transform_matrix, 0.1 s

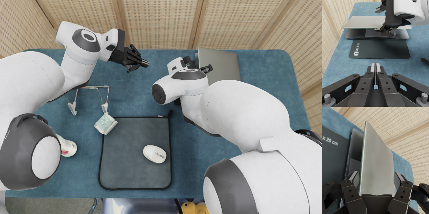R 720 -189 92, 62 -58 -53, 2 -66 75, 61. L 717 66 135, 5 -82 -58, -100 -6 0, 1. Camera 249 -10 845, 36 0 -93, 4 -100 2
right matrix: 0.784 0.024 0.620 0.720 0.477 -0.662 -0.578 -0.189 0.396 0.749 -0.531 0.092; gripper: 0.061
left matrix: 0.036 -0.998 0.048 0.717 -0.576 -0.060 -0.815 0.066 0.816 0.002 -0.577 0.135; gripper: 0.001

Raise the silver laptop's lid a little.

right matrix: 0.805 0.025 0.592 0.714 0.466 -0.643 -0.607 -0.208 0.366 0.765 -0.530 0.106
left gripper: 0.000
